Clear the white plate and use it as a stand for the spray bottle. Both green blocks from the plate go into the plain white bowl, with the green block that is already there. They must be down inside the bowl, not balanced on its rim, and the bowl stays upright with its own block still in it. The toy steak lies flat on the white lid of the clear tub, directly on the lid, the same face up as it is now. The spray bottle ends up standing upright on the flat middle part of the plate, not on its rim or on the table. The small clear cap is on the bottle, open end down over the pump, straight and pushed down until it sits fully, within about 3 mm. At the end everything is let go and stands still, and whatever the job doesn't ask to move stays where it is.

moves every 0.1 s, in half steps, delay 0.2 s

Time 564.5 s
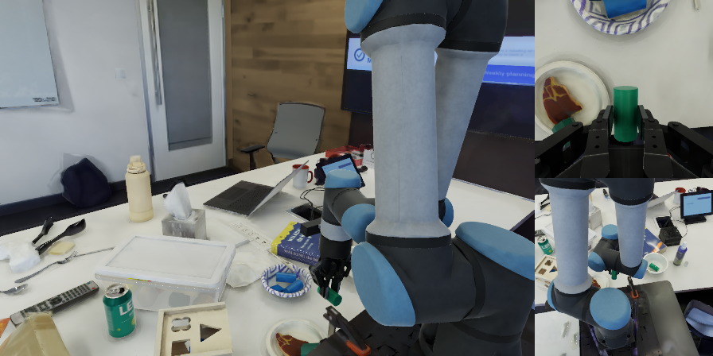C521 R545642434499600500581501559027

R574466614502462502490
R574472616502462502490
R574482616502462502490
R574490614502462500490
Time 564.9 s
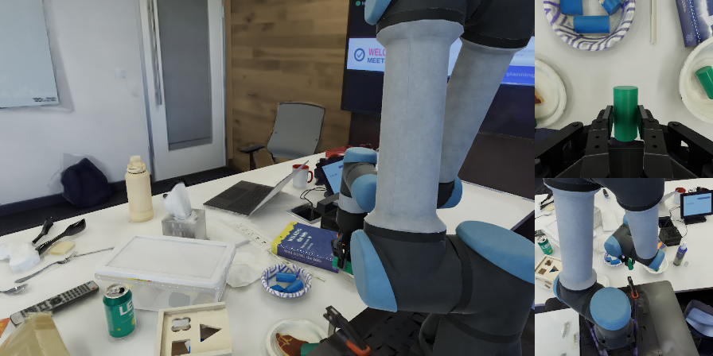C521 R560635456498600501563501578027

R574504614500462502490
R574510614502462502490
R570526608502464502490
R566534602502466500490
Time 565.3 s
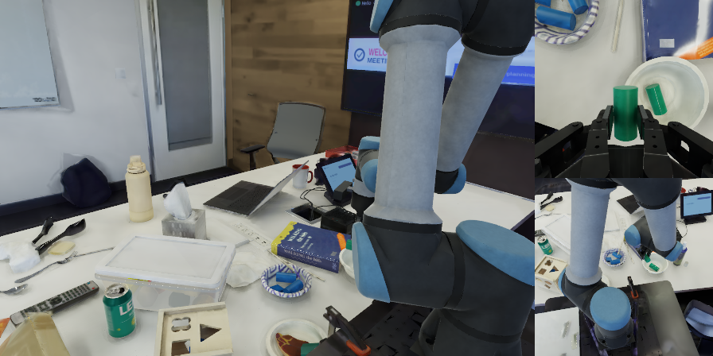C521 R571635474497600501545501589027

R546542570500476500490
R532540547500484500490
R515526518
R508512510
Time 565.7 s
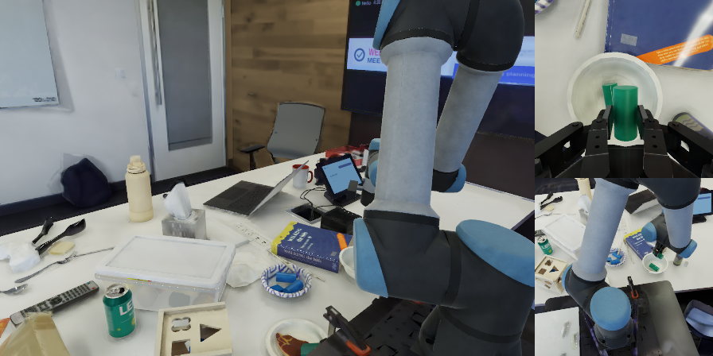C521 R580642488497600501529500596027

hold
hold
R500526502
R500552500
R500574500
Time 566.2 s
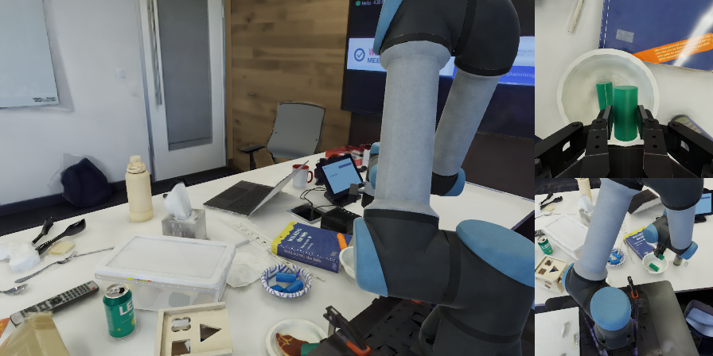C521 R581645489497600501528500596027

R500574500
R500560500
R500544500
R500520500
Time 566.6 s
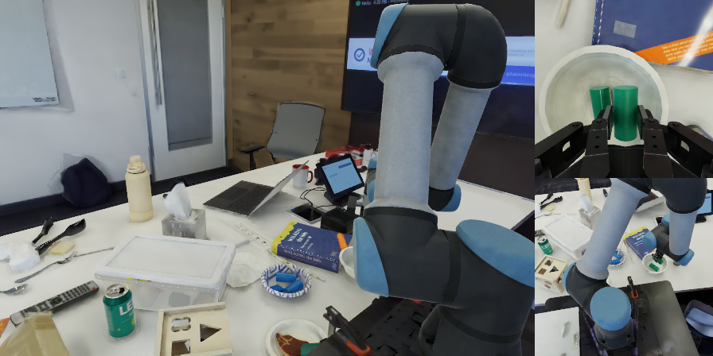C521 R581657489497600501528500596027

R500508502
hold
hold
R500500500500500500514
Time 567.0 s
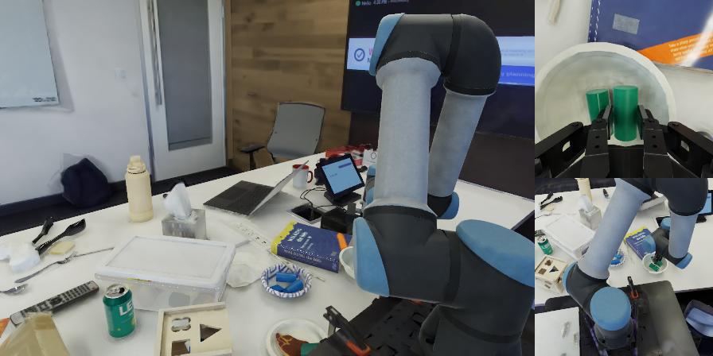C521 R581659489497600501528500596027

R500498500500500500510
R500498500500500500510
R500498500500500500505
hold
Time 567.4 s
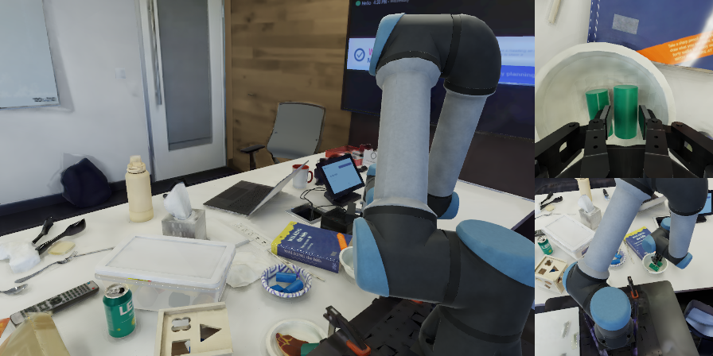C521 R581659489497600501528500596038

hold
hold
R500476500
R502452500
R496444492
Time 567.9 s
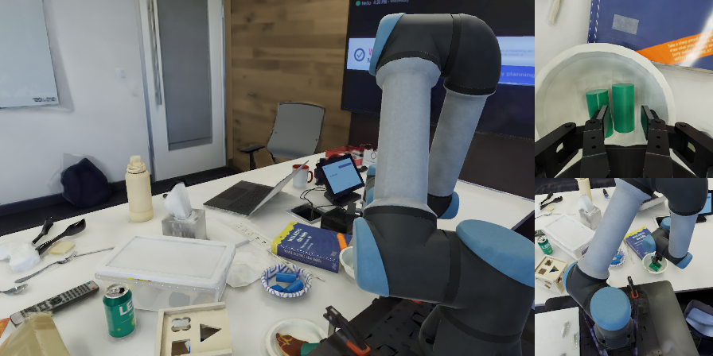C521 R581658489497600501528500596037

R489452482
R460460447494502496500
R437460420492502492500
R414462389488502488500
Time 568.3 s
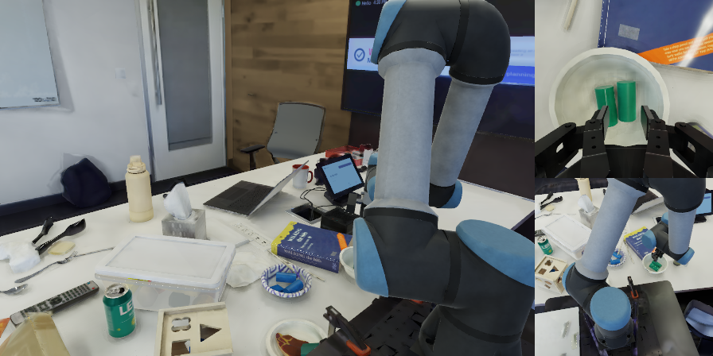C521 R579649486497600500528500596037

R410464381490502488500
R404470373488502488506
R404474373488502488506
R404478371488502486510
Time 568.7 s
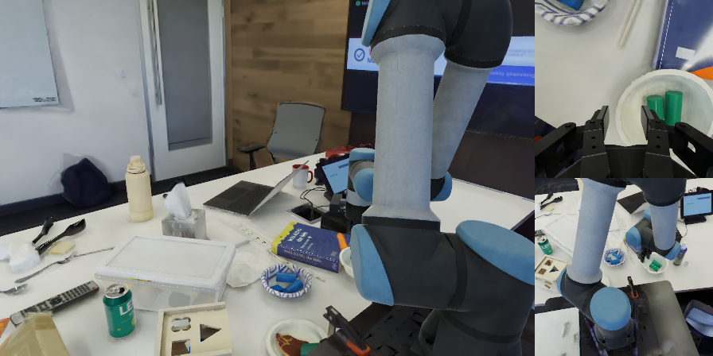C521 R561642463505600492530506595040

R406480371488502486500
R405486369490502486507
R407488369488502486500
R407496367488502486500
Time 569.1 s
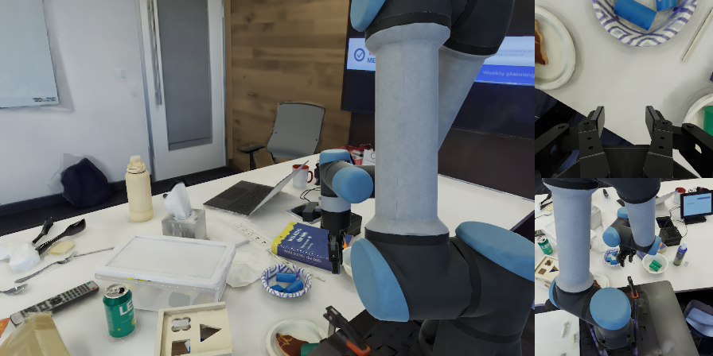C521 R546639443512598485532510594047

R409502367488502486500
R417518369490502488500
R428530372490502488500
R457544405492500492500
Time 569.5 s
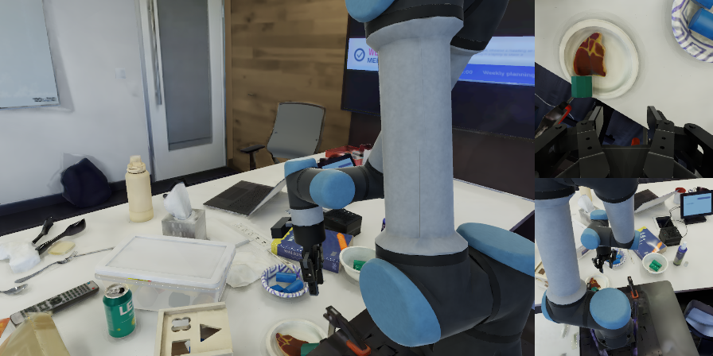C521 R529639419520596478534514593050

R480548437496500494500
R497532474
R500514486
hold
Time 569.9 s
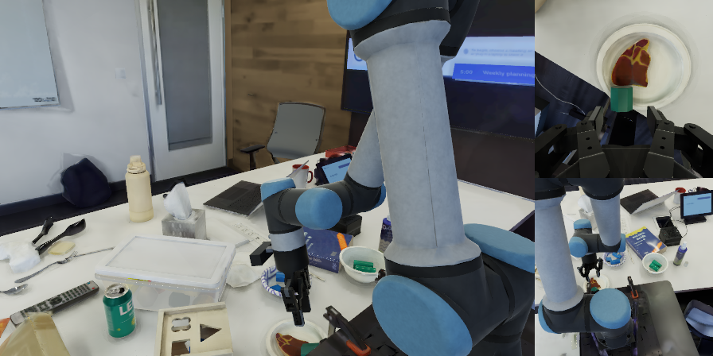C521 R523646406523594475535516592050

hold
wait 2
R506518494
R512534488502500500500
R517560481
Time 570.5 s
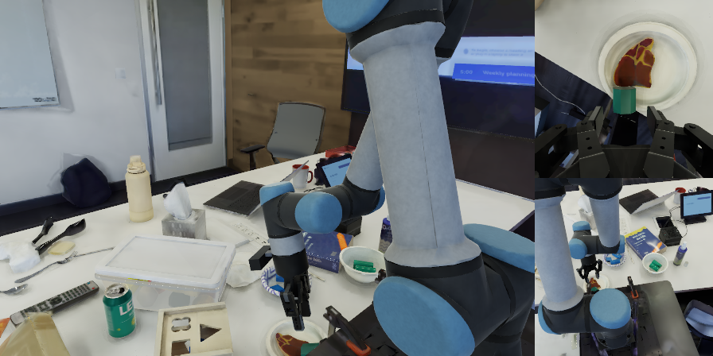C521 R523647405523594475535516592050

R521576479
R519570481
R516554485
R510534492
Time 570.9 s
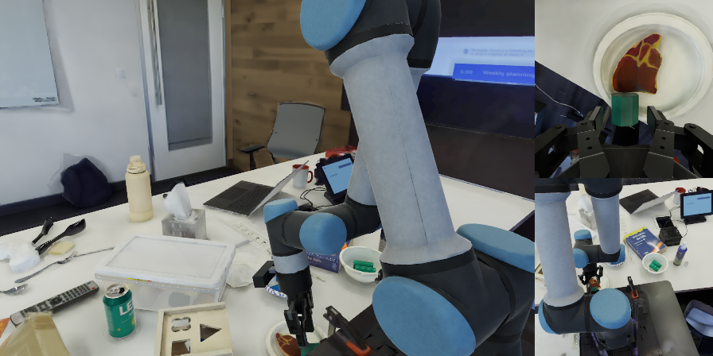C521 R527659402523594476535515592050

R510530492
R506516496
R504508498
hold
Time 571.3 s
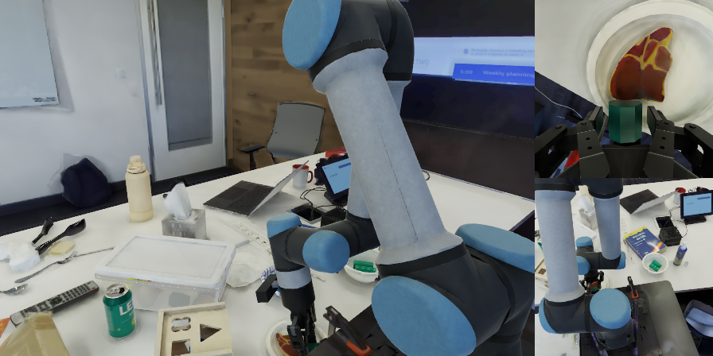C521 R528664400523594476535515592050

hold
R502500500500500500460
R502498502500500500460
R502498500500500500460
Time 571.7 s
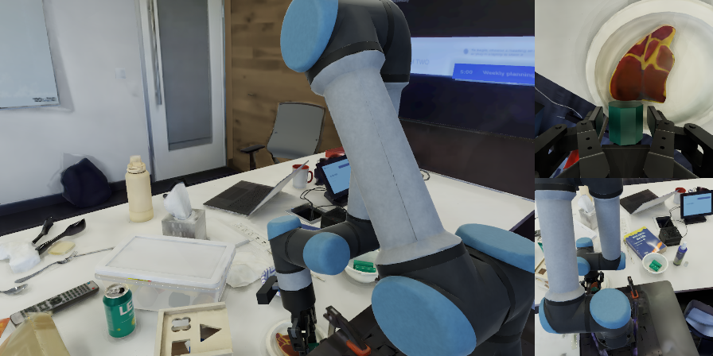C521 R528664400523594476535515592049

R500498502500500500464
R500500500500500500464
R500500502500500500464
hold
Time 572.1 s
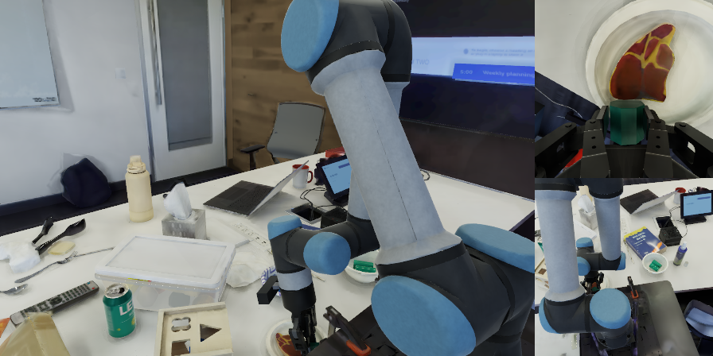C521 R528664400523594475535515592036

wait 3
R496482504
R492464510
R505442536504500504490
R522434555506498508490
R549424586511498516490
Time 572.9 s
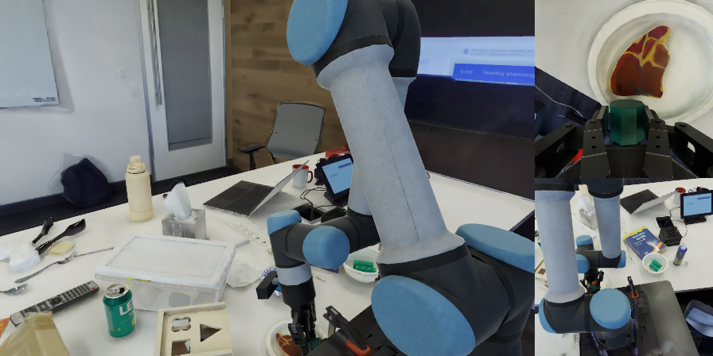C521 R528659402523594476535515592036

R562418602513498518490
R576422617515500522490
R578428619515498522490
R582440621513498524490
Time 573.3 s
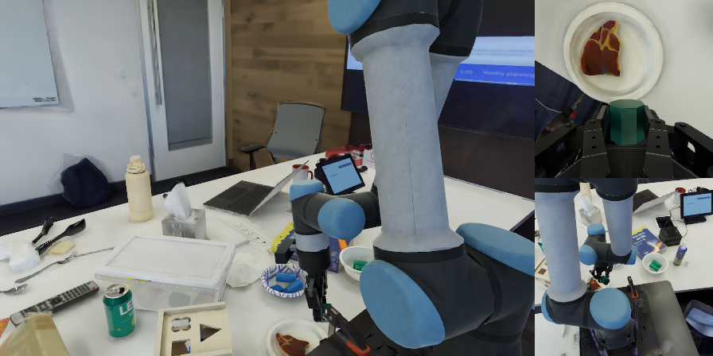C521 R540643423512598484533511594036

R582446623515498524490
R584460629515498524490
R587468631517498523490
R587486633517498523490
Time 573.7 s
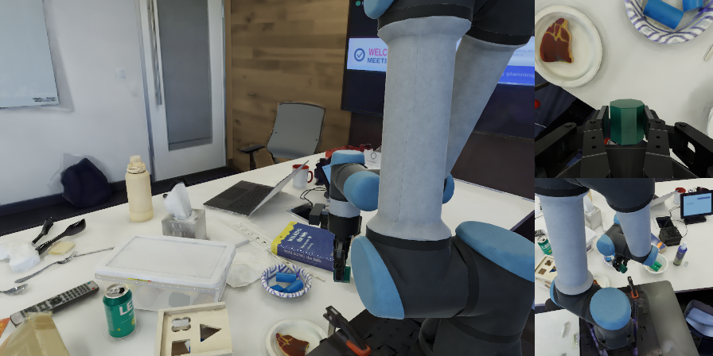C521 R555634445497600493530507595036

R589500631517498523490
R582530625515498524490
R578548617515498522490
R553562578510500514490
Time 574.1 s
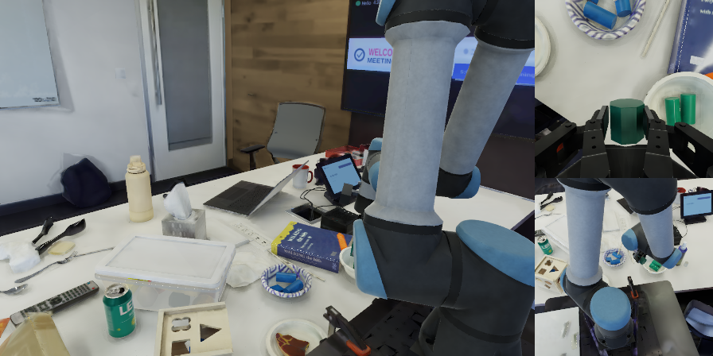C521 R570635469483598503528502596036

R532560547506500508490
R508538514
R504516508
hold
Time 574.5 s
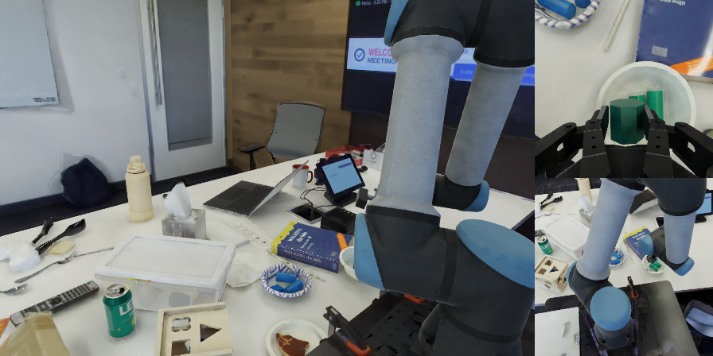C521 R576644477478597507528500596036

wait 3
R500522500
R502542500
R502556500
R500554500
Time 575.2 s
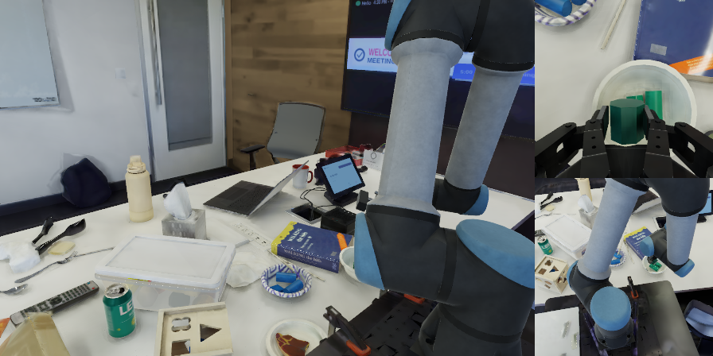C521 R576649477478597507528500596036

R500544500
R500536500
R500518500
R500508500
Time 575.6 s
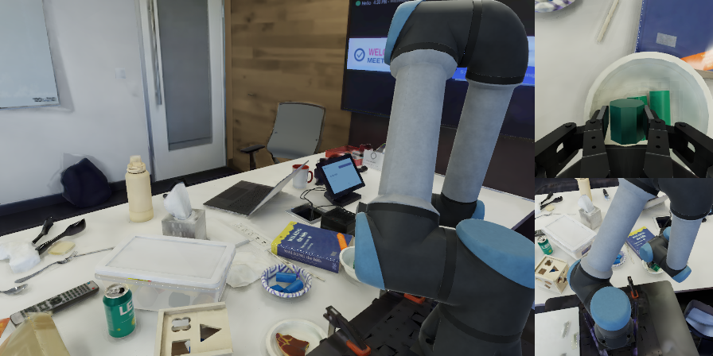C521 R576656477477597507528500596036

hold
hold
R498500500500500500514
R498498500500500500509
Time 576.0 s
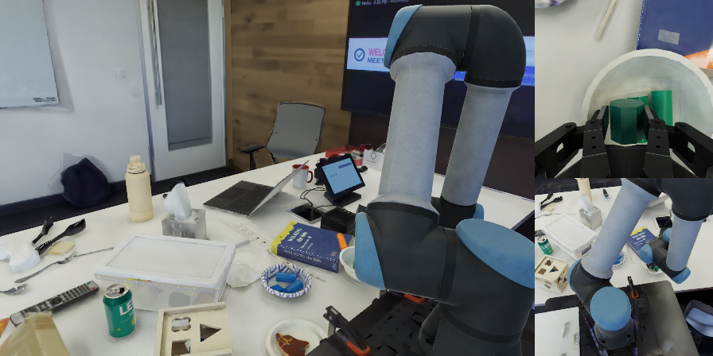C521 R576657477477597507528500596036

R500498500500500500509
R500498500500500500505
hold
hold
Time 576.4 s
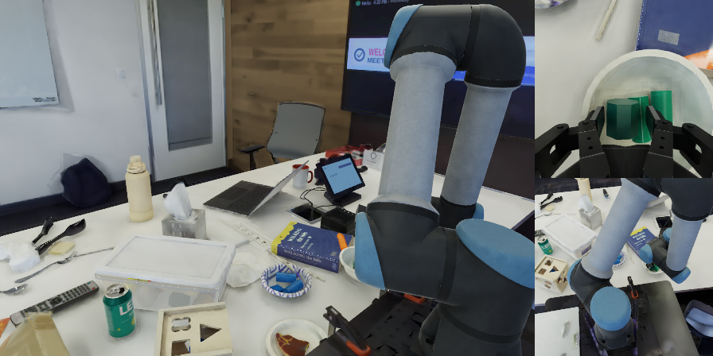C521 R576657477477597507528500596046

hold
hold
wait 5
R504478498
R510454498
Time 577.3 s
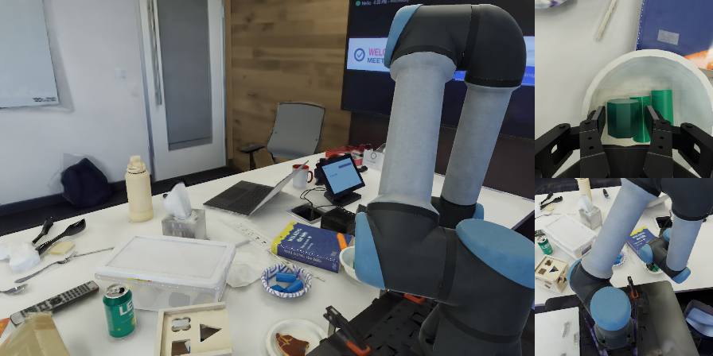C521 R576656477477597507528500596045

R506446488498502500500
R497456480498504500500
R464468445496514496500
R439472420494522494500
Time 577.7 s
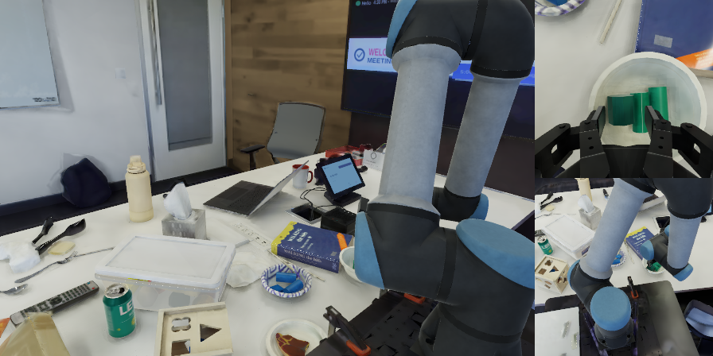C521 R576648474478597506530501595045

R412480391490528492511
R408484387490530492511
R400490381490532490521
R400492383492532490511
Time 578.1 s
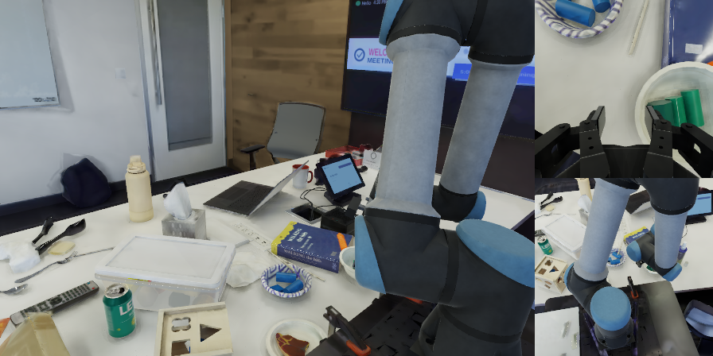C521 R561644455483598504546504589056

R400496383492532490519
R400498383492532490510
R400502383492532490513
R400504383494532488505
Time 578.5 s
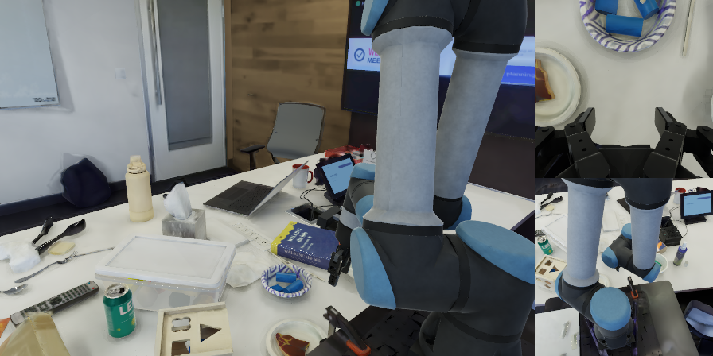C521 R543643434489599501563506577075

R402512387494530490500
R404520389494530490500
R429530418496522492500
R452534444498516494500
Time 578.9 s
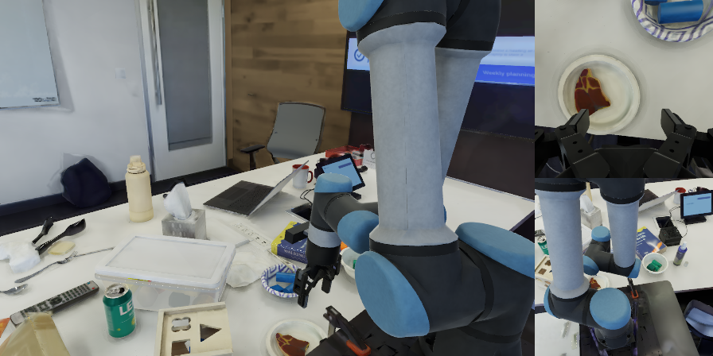C521 R525646414495600498577505564079

R481524479500506498500
R492512490
hold
hold
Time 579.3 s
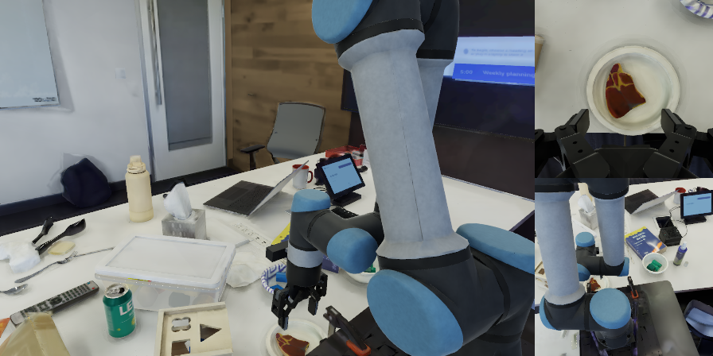C521 R521649409497600498580504560079

hold
R500518502
R500536502
R500566500
R500580498
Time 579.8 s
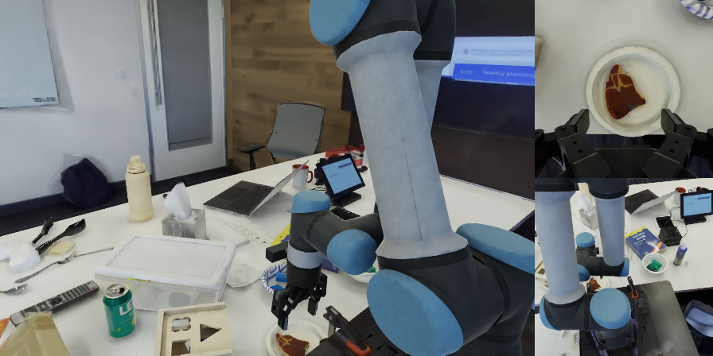C521 R521653409497600498580504560079

R500574498
R498556500
R498538500
R498530500
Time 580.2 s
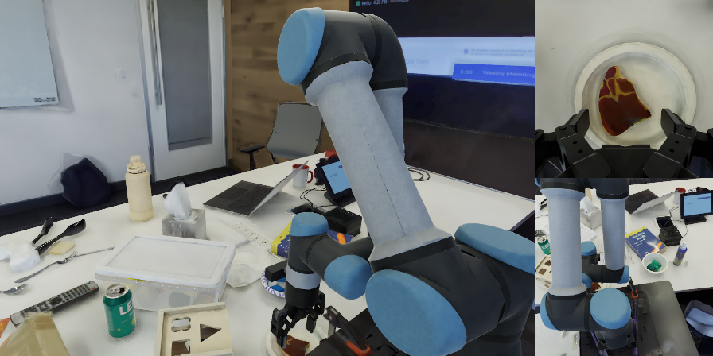C521 R521664408497600498580504560079

R500516500
R500508500
hold
hold
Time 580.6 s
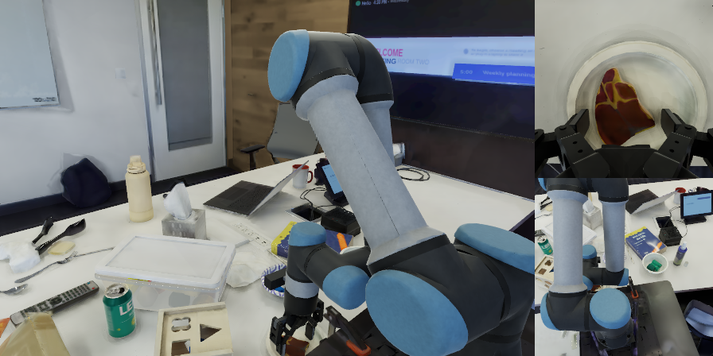C521 R520668408497600498580504560079

R500498500500500498460
R500496500500500498460
R500496502500500498460
R500498502500500500460
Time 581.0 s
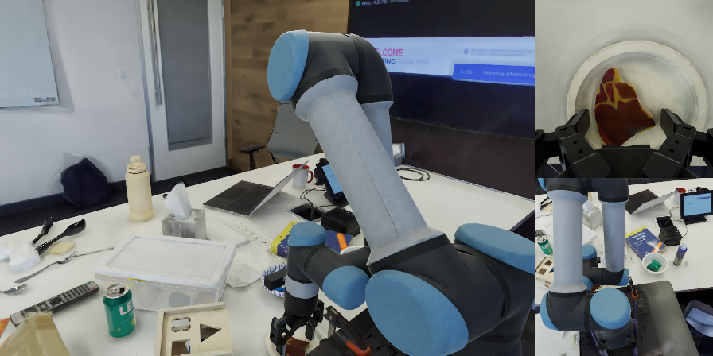C521 R521668408498600498580503560063

R500500500500500500460
R500500500500500500460
R500500500500500500460
hold
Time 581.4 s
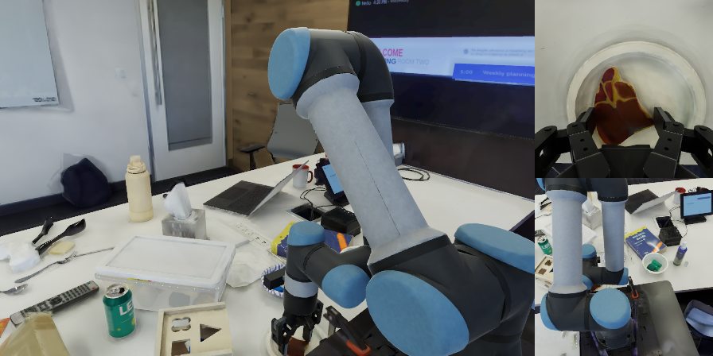C521 R520668408498600498580503560063

R500478502
R500458502
R479426517
R457412529
R428398551
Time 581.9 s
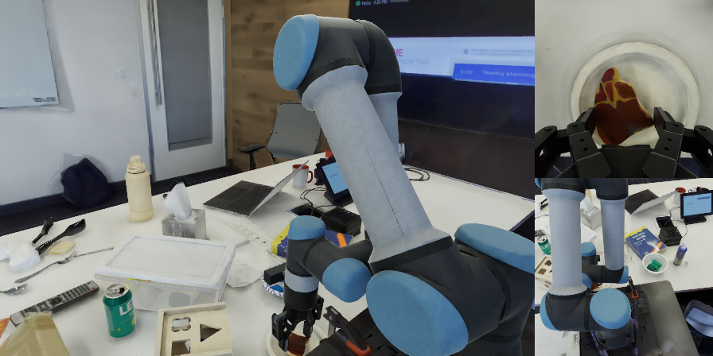C521 R520662409498600497580503560063

R414398559
R398402570
R394408572502500498490
R388420574
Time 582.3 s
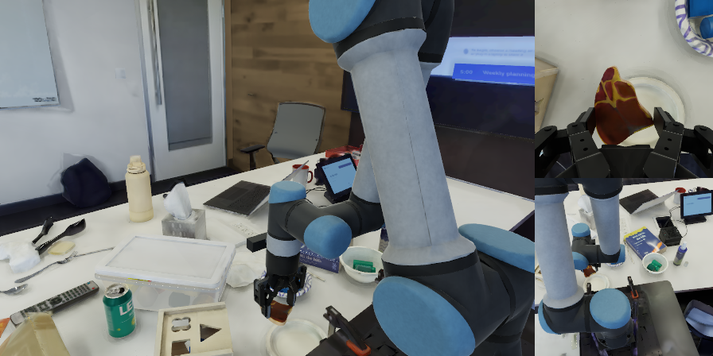C521 R503642421498600498580503560063

R387426576
R381438578
R379446580500498498490
R377462580
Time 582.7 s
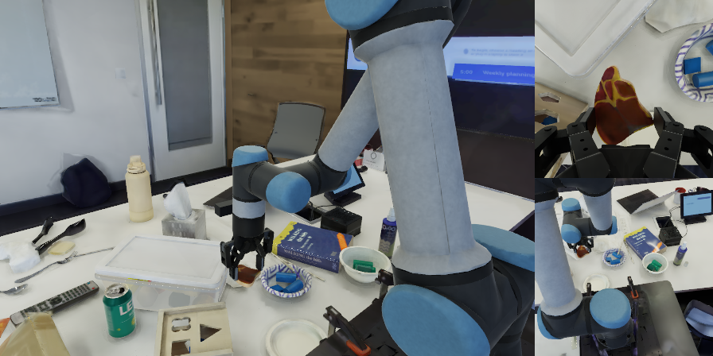C521 R485630433499600498580502560063

R375470580
R379490578500500498490
R383504576
R416526555
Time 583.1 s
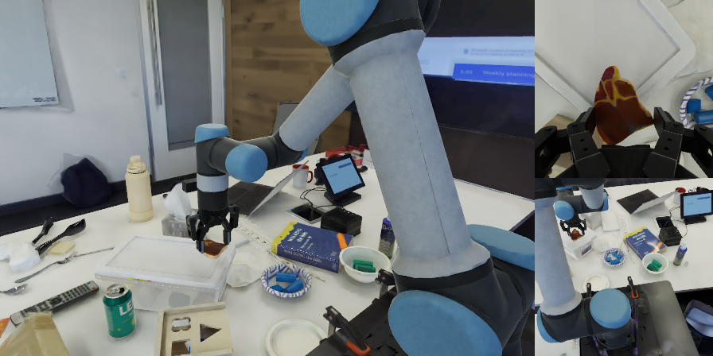C521 R460624450500600499579501561063

R443534534
R478528511
R488512504
hold
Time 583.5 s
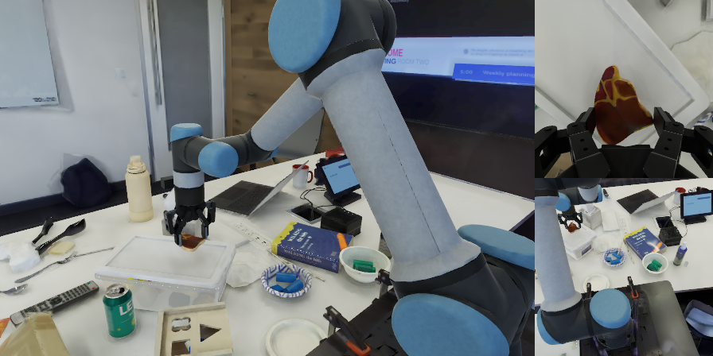C521 R451628456501600498579500561063

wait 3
R500518500
R500536500500500498490
R500546500
R500544498
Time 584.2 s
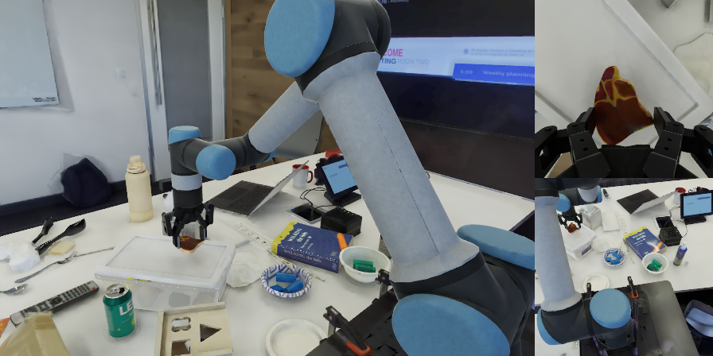C521 R451632456501600498579500561063

R500536500
R500530498
R502518498
R502508498
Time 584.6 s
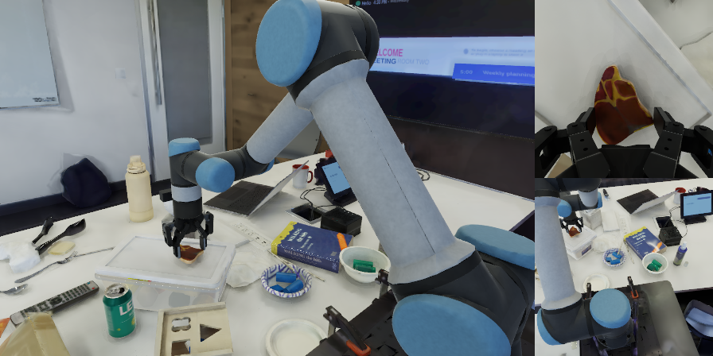C521 R450637456501600498579500561063

R502504500
hold
R502502500500500500517
R502498500500500500517
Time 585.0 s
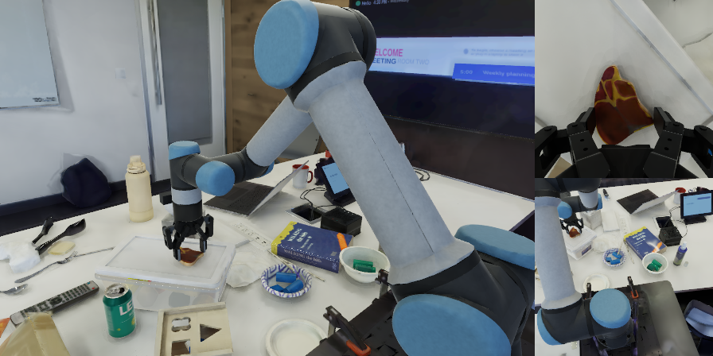C521 R450639456501600498579500561063

R502498500500500500517
R500498500500500500513
hold
hold
